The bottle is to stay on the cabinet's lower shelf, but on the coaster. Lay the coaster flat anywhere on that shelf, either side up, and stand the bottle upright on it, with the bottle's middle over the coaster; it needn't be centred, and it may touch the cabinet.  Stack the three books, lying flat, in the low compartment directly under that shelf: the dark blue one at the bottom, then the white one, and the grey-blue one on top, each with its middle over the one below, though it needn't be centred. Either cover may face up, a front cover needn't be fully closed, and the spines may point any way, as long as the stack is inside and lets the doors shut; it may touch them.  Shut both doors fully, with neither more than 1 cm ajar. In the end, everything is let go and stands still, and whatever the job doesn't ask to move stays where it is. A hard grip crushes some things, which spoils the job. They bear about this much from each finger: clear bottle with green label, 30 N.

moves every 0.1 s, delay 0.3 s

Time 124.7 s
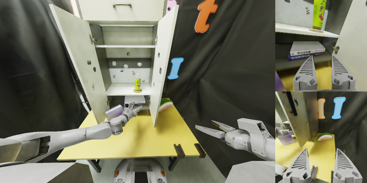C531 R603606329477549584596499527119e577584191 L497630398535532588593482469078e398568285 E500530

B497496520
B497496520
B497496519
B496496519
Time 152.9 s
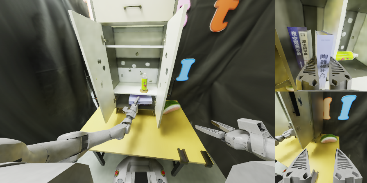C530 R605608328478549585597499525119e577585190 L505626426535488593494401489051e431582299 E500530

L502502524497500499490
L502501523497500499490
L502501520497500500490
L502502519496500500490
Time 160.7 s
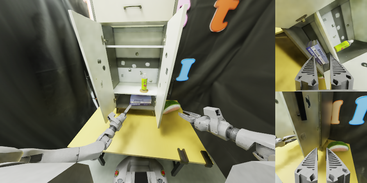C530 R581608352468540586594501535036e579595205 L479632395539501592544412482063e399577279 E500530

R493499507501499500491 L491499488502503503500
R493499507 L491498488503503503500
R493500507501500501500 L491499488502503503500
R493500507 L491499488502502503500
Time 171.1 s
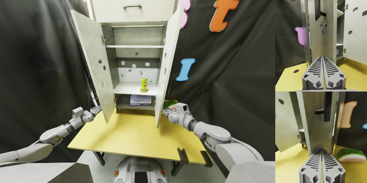C530 R548608368465532588593500537000e570600212 L427614383557500582582502443000e381555260 E500530

R487498503500501500500 L514500500
R487498503500502500500 L516500500500499500500
R489497503 L514501500e500503492
R489497504 L514501500499499500500e500505491
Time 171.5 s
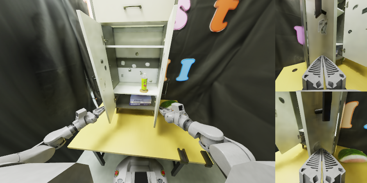C530 R543609369467533588594500535000e568600212 L434616382556501583583501444000e381556258 E500530

R488498505 L514506498498498499500
R487498505501501501500 L517505498499498499500
R489499504 L514501501
R489498505500501500500 L514500502
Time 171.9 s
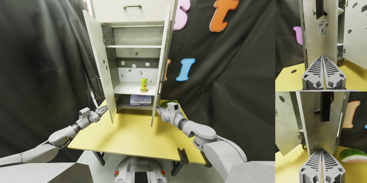C530 R538608370468533589594500534000e566601213 L439616382554502584584501446000e381557257 E500530

R489497507 L515500503500499500500
R488497507500502500500 L516499504500498500500e502508494
R490498506 L514499503e502509493
R490499507 L513503502
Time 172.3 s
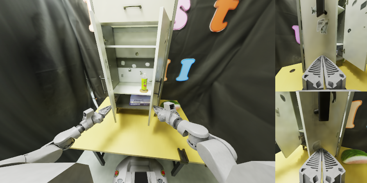C530 R533609371469533589594500533000e564602215 L443616383552502585585501448000e382558256 E500530

R490499508 L514502504499498499500
R489499508501501500500 L515498506
R490499507 L514498505
R490498508500502501500 L513498506501499500500
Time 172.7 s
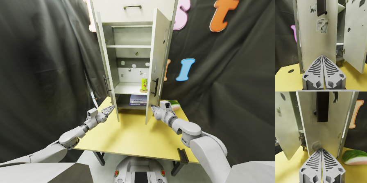C530 R528608374470533590595500532000e561603218 L449616385550502587587501450000e383561255 E500530

R490497510 L513498508
R490497510 L515498508500498499500
R492498509 L512497507
R492498509501501500500 L513497507
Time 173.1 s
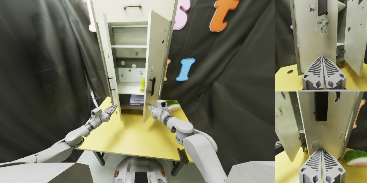C530 R525609377472533590595500530000e559603221 L453617387549502587587501451000e384564255 E500530

R491499510 L513498509500499500500e506511500
R490498511501502500500 L513498510500498500500e506513500
R491497510 L511499508
R492497510 L511499508501498499500
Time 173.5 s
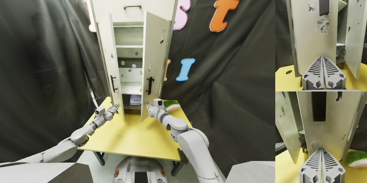C530 R521609380473533590596500529000e556604225 L458616390547502588588501453000e385567256 E500530

R492497512500501501500 L512497510
R491497512 L512498511500498500500
R493498510500501500500 L509498511
R494498511 L511497510
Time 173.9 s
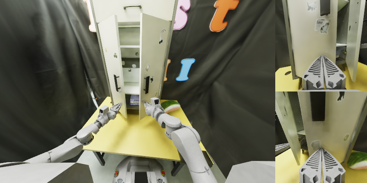C530 R517609385474532591596500527000e553605229 L463616393545501589589500455000e388571256 E500530

R493498512500502500500 L511497512501499499500
R492498513 L510498513501498500500
R493498511 L508498511
R494498511 L507498512500498500500
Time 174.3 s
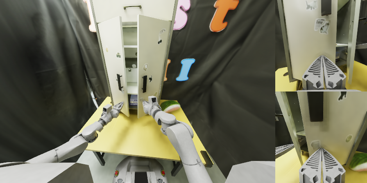C530 R514608389476533591597500525000e550605234 L467616397543502590590501457000e390574258 E500530

R494499512501502500500 L507499513
R494499513 L509499513500498500500
R494497512 L507498512
R495496513 L507498512
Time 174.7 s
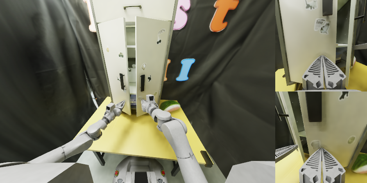C530 R512609393478533592597500524000e547605238 L470616401541502591591501459000e393577261 E500530

R495496515500501501500 L506498514500499499500
R495496515500502501500 L507498514500498499500
R496497512 L506498511
R496498511 L505499510
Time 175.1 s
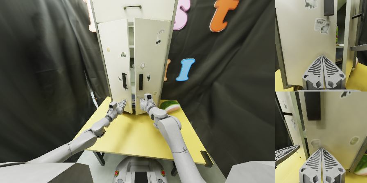C530 R510609398478533592597500523000e545604242 L472616406539502592592501461000e395580263 E500530

R497497513501501500500 L504499511500499500500
R498496513 L505499510
R498497511 L504498509501499500500
R498497510 L503499508
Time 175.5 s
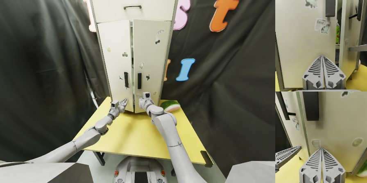C530 R508609402479533592598500522000e542604246 L474616410538502593593500462000e398582266 E500530

R499497510501502500500 L503499508500499500500
R501496510 L503498508
R499496508e503500509 L503498507
R499497506e505501508 L502499505
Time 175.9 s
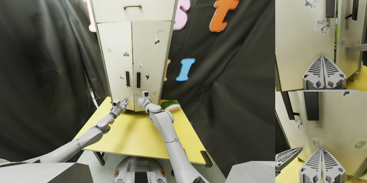C530 R508609407481533593598500520000e541603250 L476616413536502593593500464000e400583269 E500530

R499498506 L502499505500499500500
R498498506 L503500505
R498497505 L503499506
R499497505 L502499506
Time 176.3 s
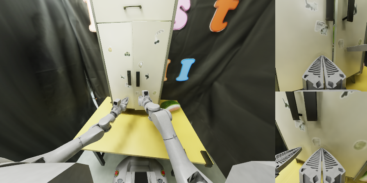C530 R508609409482532593598500519000e541603252 L476616415535502593593500465000e401583270 E500530

R499497505500501501500 L502499505
R499497506 L503500505500499500500
R500498504e504500505 L503499503
R501499504e505501505 L502499501
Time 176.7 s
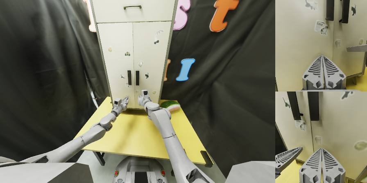C530 R507609411482532593598499519000e541603254 L477616417535502594594500465000e403584271 E500530

R501499504
R498498505 L501498501
R498498505 L501498501
R499497505
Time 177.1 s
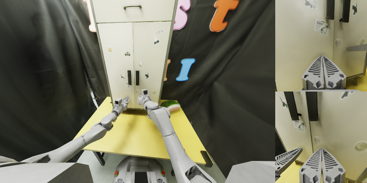C530 R507609412483533593598500518000e541602256 L477616418534502594594500466000e403584272 E500530

R499497505
R499498504
R500498503
R501498502
